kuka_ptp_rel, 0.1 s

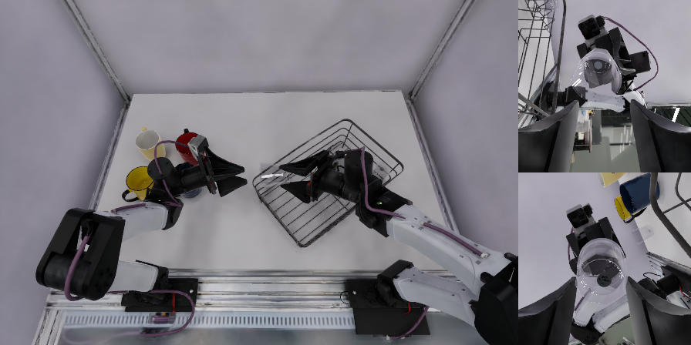R joints 31 64 34 10 -22 100, 245 -36 229, 54 79 -31, -42 -7 -90, 50. L joints -14 81 23 62 55 -95, 250 78 229, 35 -94 4, 2 5 100, 52. Camera -113 13 858, 50 3 -86, 1 -100 -3

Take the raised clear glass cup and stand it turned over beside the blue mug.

R: PTP_REL {A1 -0.06, A2 0.14, A3 -0.05, A4 0.37, A5 -0.21, A6 0.05}
R: GRIP(8.6)
L: GRIP(52.2)
